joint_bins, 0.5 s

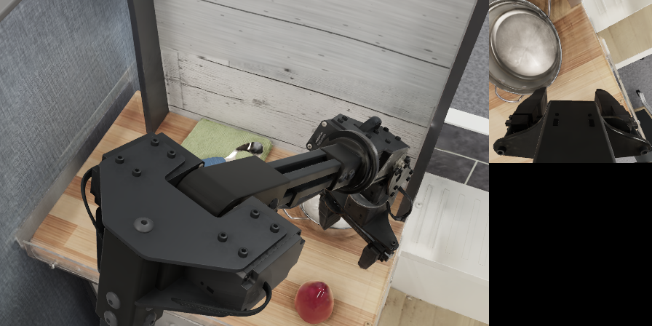R joints -17 19 16 5 53 6, 319 -94 57, 1 4 -100, -47 -88 -4, 49. Camera -20 -119 625, 55 24 -80, 40 -92 0

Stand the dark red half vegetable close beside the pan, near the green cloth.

127 104 164 123 117 113 255
